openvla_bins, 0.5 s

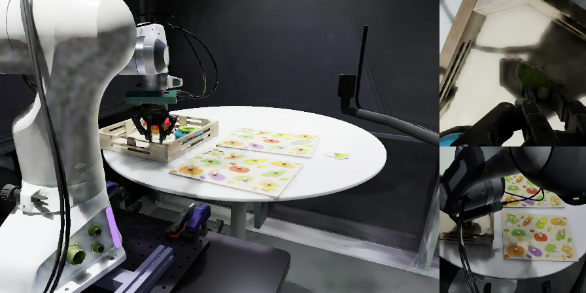R -196 -8 1085, -2 95 31, -100 -1 -2, 27. Camera 371, 0 -94 -33

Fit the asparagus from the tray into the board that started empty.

128 128 128 128 128 128 76
